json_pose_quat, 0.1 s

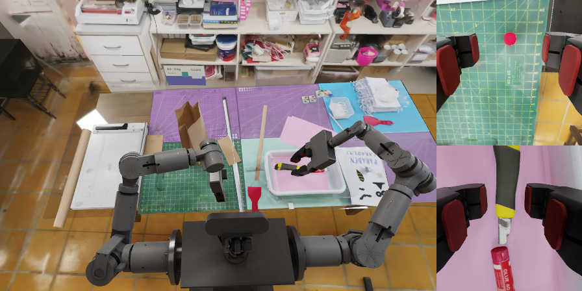R 495 -394 39, 5 36 -93, 99 -14 0, 73. L 354 38 120, 0 -9 -100, -100 3 0, 106. Camera -90 37 1325, 50 1 -86, -3 -100 -2
{"right": {"position": [0.495, -0.394, 0.039], "rotation": [0.122, -0.743, -0.644, -0.137], "gripper": 0.073}, "left": {"position": [0.354, 0.038, 0.120], "rotation": [0.032, 0.695, -0.718, 0.031], "gripper": 0.106}}

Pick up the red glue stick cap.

{"right": {"position": [0.495, -0.394, 0.067], "rotation": [0.121, -0.745, -0.641, -0.139], "gripper": 0.080}, "left": {"position": [0.356, 0.040, 0.120], "rotation": [0.029, 0.696, -0.717, 0.030]}}
